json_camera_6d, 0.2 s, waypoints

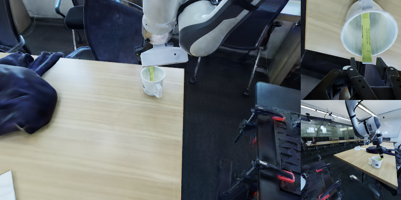R 9 -147 716, -6 30 95, -98 14 -10, 41. Camera 564, 1 -66 -75
{"arm": {"position": [0.009, -0.147, 0.716], "rotation": [0.167, 0.942, -0.290, -0.984, 0.143, -0.104], "gripper": 0.041}}

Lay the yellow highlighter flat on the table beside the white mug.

{"arm": {"position": [0.005, -0.139, 0.726], "rotation": [0.171, 0.941, -0.293, -0.982, 0.139, -0.128], "gripper": 0.040}}
